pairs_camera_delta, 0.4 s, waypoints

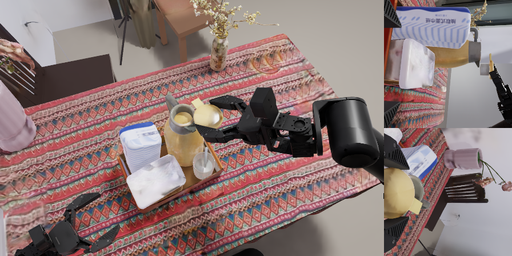R 33 -33 684, -78 -18 61, 48 -79 38, 78. L -230 232 763, 77 -47 43, 63 70 -35, 107. Camera 925, 0 -44 -90

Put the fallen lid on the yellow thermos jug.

R: position x=-5 y=+1 z=-1 rotation rx=+0.0 ry=-0.1 rz=-0.4 grip=-13 | L: position x=+0 y=+0 z=+0 grip=+1
